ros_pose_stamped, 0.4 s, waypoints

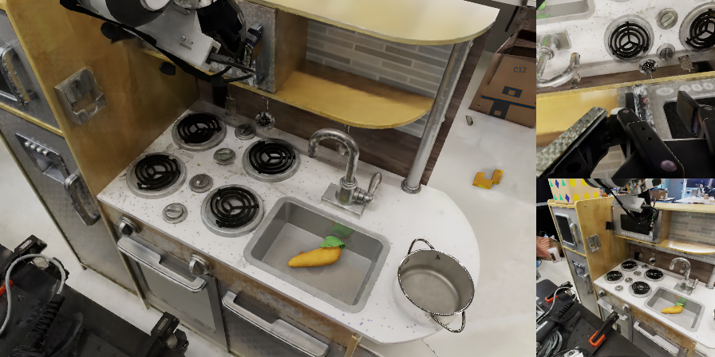R 720 10 408, 38 2 -92, 6 100 4, 44. Camera 220 -361 832, 56 34 -76, 52 -85 0
pose: {position: {x: 0.7196, y: 0.0104, z: 0.4076}, orientation: {x: 0.033, y: 0.980, z: 0.015, w: 0.194}}
gripper: {position: 0.0438}

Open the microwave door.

pose: {position: {x: 0.7103, y: 0.0032, z: 0.4129}, orientation: {x: 0.012, y: 0.980, z: -0.002, w: 0.198}}
gripper: {position: 0.0441}
